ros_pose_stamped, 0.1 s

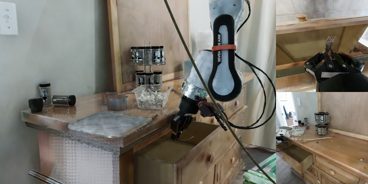R 392 169 193, 31 17 -94, -17 98 12, 14. Camera -231 906 547, 74 -65 -19, -66 -75 0
pose: {position: {x: 0.3924, y: 0.1690, z: 0.1932}, orientation: {x: -0.072, y: 0.981, z: 0.075, w: 0.163}}
gripper: {position: 0.0140}

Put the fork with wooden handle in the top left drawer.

pose: {position: {x: 0.3974, y: 0.1761, z: 0.1460}, orientation: {x: -0.034, y: 0.979, z: 0.082, w: 0.185}}
gripper: {position: 0.0002}
